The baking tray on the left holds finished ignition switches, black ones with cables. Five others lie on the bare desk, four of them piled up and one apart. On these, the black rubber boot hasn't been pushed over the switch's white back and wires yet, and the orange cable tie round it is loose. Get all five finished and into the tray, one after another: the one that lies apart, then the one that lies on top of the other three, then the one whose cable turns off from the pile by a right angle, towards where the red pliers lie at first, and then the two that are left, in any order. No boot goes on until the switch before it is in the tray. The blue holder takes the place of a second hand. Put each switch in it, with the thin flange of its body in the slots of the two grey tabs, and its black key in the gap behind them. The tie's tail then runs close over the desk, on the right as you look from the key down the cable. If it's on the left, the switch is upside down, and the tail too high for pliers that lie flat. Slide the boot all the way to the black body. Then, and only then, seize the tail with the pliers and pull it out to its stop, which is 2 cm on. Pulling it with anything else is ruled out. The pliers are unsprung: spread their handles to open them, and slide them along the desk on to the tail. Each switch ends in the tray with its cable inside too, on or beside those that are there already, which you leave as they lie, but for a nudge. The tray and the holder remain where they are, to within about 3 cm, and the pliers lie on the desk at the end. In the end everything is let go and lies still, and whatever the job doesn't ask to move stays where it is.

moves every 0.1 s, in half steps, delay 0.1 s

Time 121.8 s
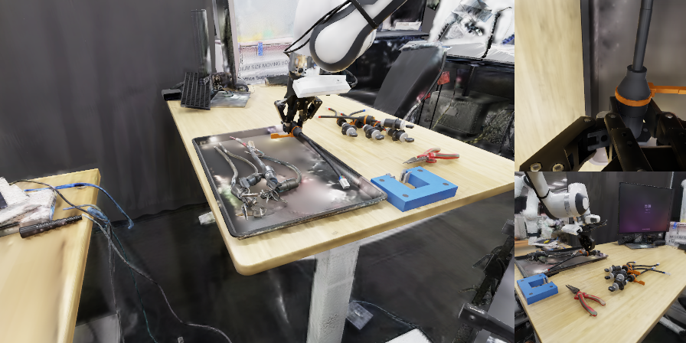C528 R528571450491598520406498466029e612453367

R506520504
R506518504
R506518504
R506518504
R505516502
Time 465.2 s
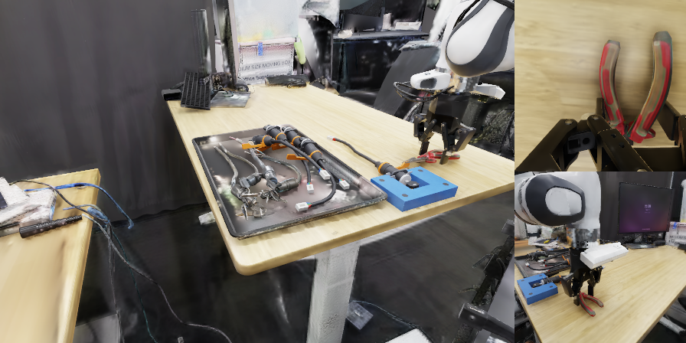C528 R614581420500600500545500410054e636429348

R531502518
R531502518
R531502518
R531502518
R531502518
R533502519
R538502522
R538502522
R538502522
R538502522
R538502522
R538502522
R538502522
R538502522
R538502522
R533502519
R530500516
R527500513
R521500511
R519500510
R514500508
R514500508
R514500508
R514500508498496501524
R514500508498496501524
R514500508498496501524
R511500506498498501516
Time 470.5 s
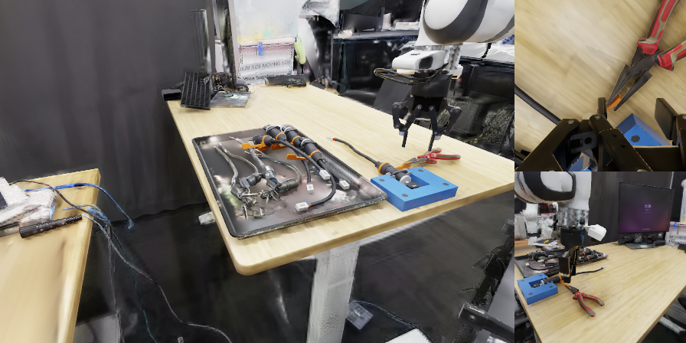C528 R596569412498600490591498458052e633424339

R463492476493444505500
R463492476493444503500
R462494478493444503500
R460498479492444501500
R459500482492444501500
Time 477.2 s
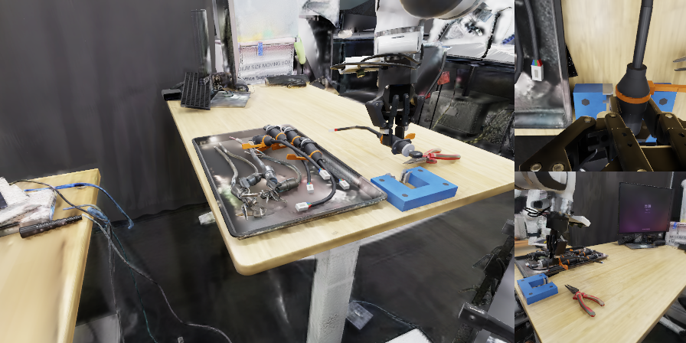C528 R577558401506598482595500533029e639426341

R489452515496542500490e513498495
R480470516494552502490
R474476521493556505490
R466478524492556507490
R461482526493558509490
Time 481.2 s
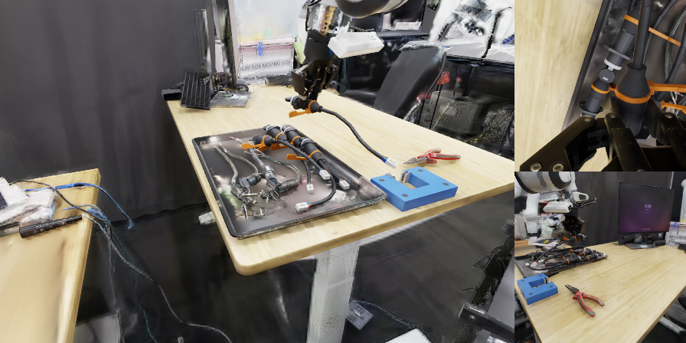C528 R532547432486597519419500441029e618431347

R468544527494548496490e448540531
R470556527493540494490
R478574521495526493490
R488582520495514493490
R496582517495508493490
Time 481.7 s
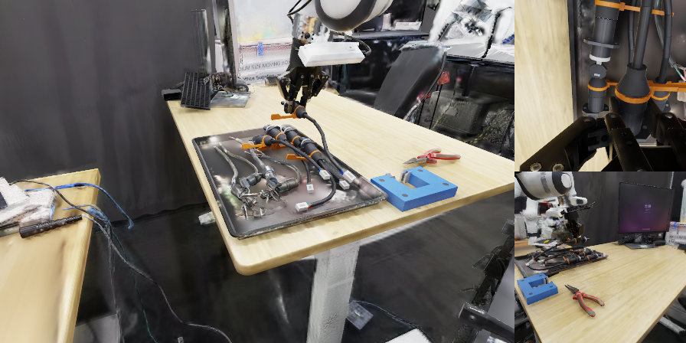C528 R527552434490597521407499464029e611435349

R496564517496504495490
R496556517
R495548515
R494546513
R495546510
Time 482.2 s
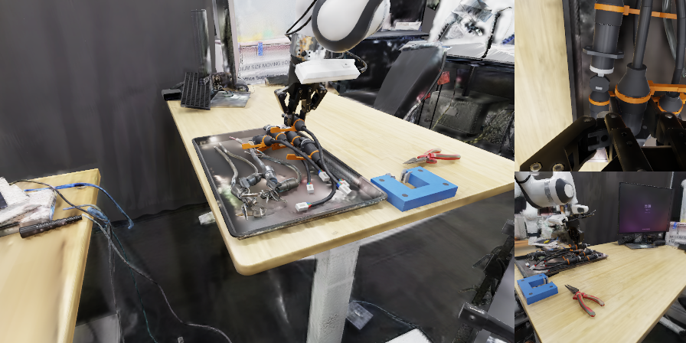C528 R527560435492598520406499465029e609439353

R495546510
R495546510
R495544510
R495542510
R495536510
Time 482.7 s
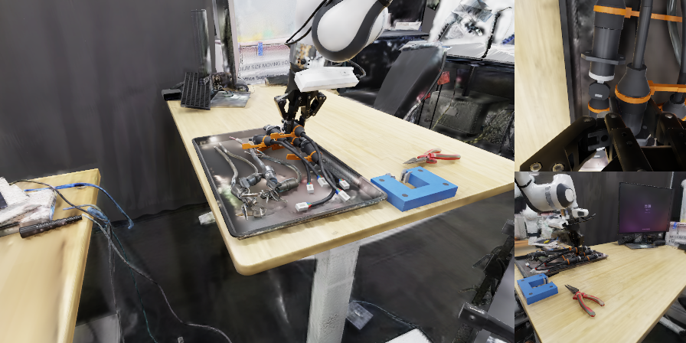C528 R527564435492598520406499465029e608441354

R495532510
R495528510
R498526511
R497524510
R497524510
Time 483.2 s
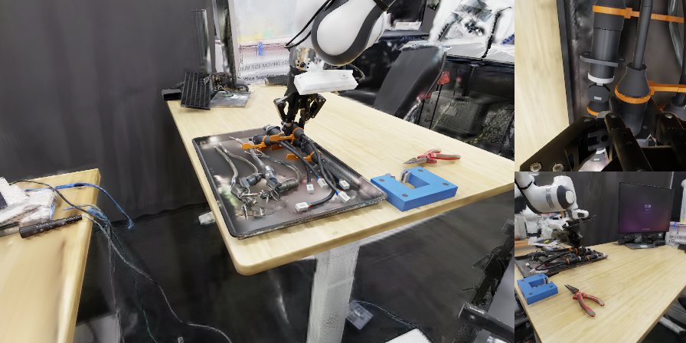C528 R527565435492598520406499465029e607442355

R497522508
R498516505
R501508504
hold
hold
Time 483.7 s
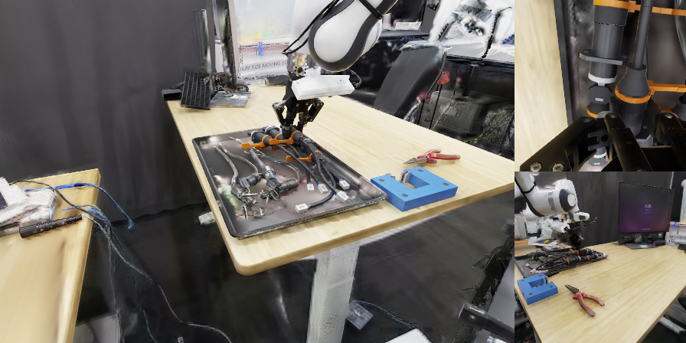C528 R526568437492598520406500466029e606444357

R502500495
R500500496
R503500497
R503500497
hold
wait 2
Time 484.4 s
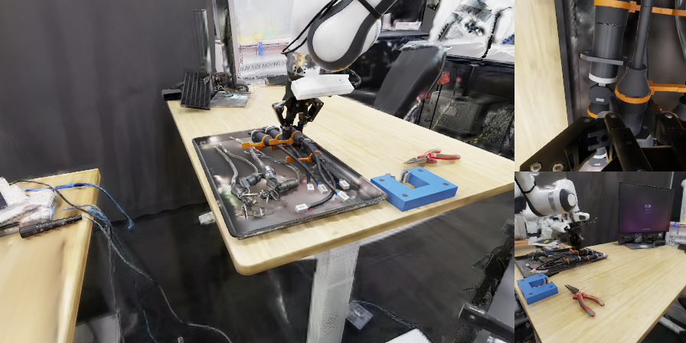C528 R526568437493598520406500466029e606444357

hold
hold
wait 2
R501504497
R502510499
R502516499
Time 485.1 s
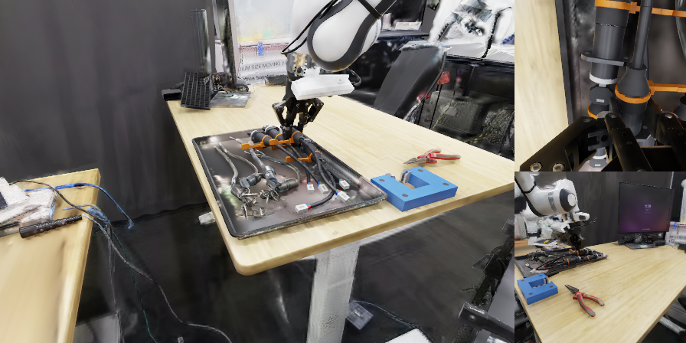C528 R526569437493598519406501466029e606444357

R502522499
R501526497
R499530498
R499536498
R497536497
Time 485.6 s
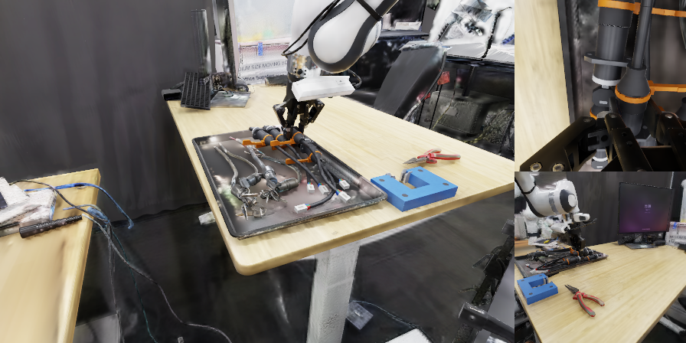C528 R527569437494598519406501466029e606444357

R500500500500500500490
R500500500
hold
hold
R500500500500500500514
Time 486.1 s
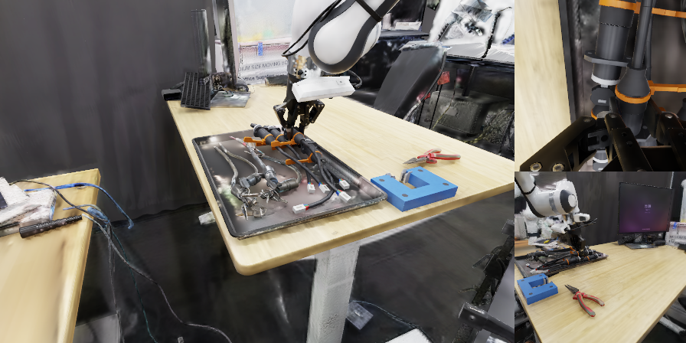C528 R527570437494598519406501466029e606444357

R500500500500500500511
R500500500500500500511
R500500500500500500505
hold
hold
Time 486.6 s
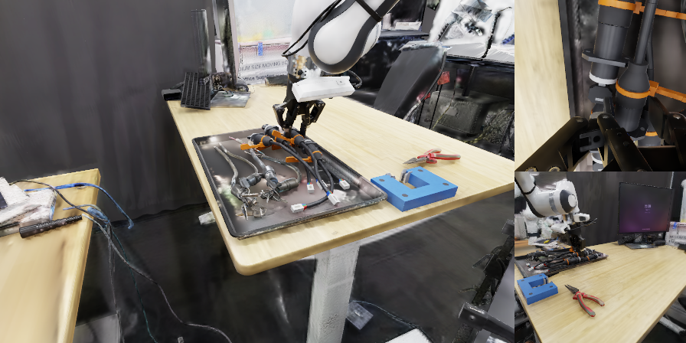C528 R527570437494598519406501466040e606444357

hold
hold
hold
hold
hold
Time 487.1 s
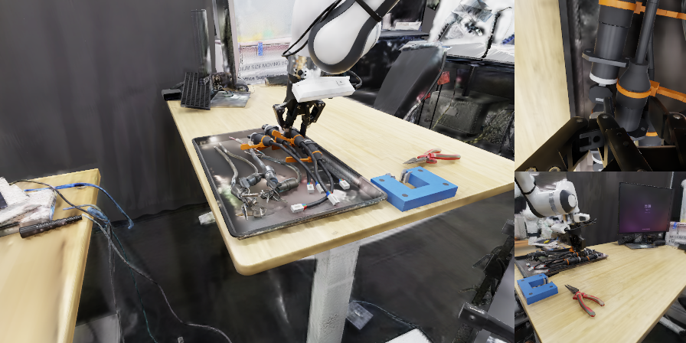C528 R527570437494598520406501466040e606444357

R500478496
R503454490
R503432486
R505416481
R509400473498498501540
R514392469497498499540
R519386465497496499540
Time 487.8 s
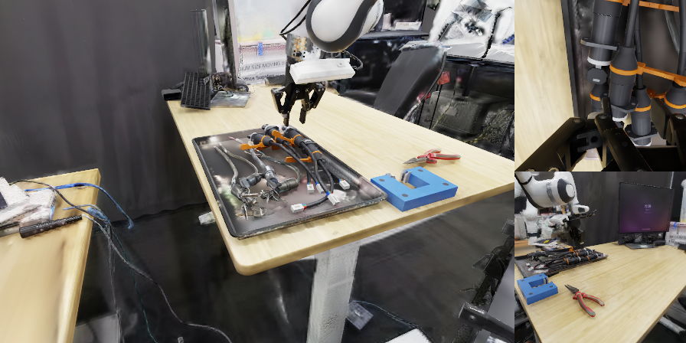C528 R526558437494598521405501468048e608439353

R521384466497496499536
R521418471497494499527
R521454477497494499518
R519486482497494499509
R516502485
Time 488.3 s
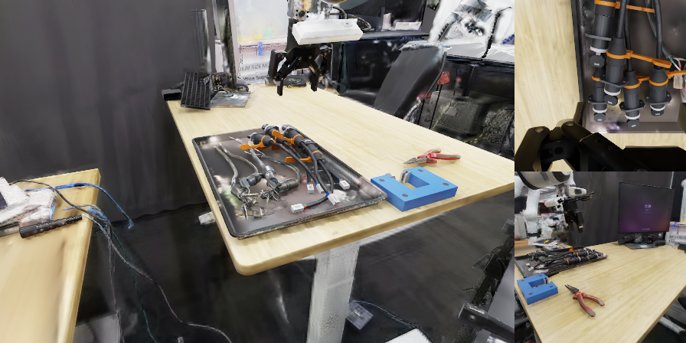C528 R527541434495598521405502468088e611432345

R513504489
R510500492
R505494496
R501492497
R497494499
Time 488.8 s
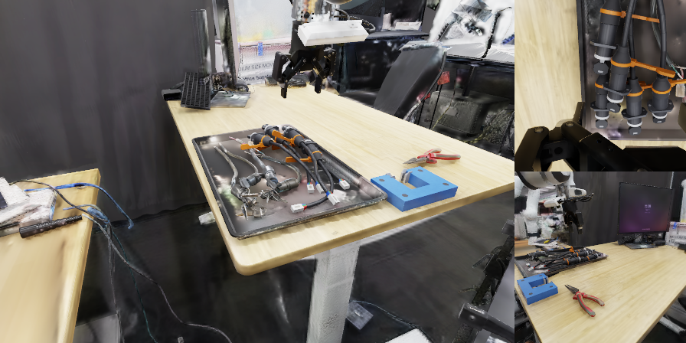C528 R529542432495598519406502466088e613432345

R498496501
hold
hold
R499502503
R499502503
R499502503
R497502503
R497502503
R497502503
R497502503
R497502503
R497502503
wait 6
